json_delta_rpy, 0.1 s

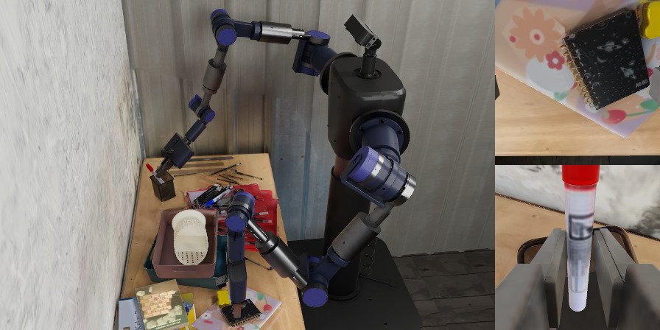R 670 -247 117, 69 29 -66, 33 -94 -5, 15. L 418 464 142, 2 -2 -100, 0 -100 2, 90. Camera 492 1497 1333, -9 -82 -56, -99 10 0

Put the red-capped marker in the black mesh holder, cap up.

{"right": {"position": {"x": -1.5, "y": -0.4, "z": -6.0}, "grip": 0.09}}
